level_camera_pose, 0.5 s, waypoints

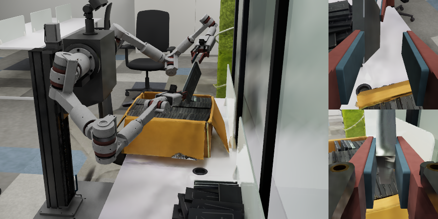R 88 532 1674, 47 12 87, 88 -1 -47, 13. L 162 426 1882, -36 41 -83, -91 5 42, 31. Camera 919, 0 34 94, 100 0 0
R522633668547512587588499453013 L540607720464541417409505542031

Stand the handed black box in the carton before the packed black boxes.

R521627672543511590590493457006 L541602715461536415410507544036
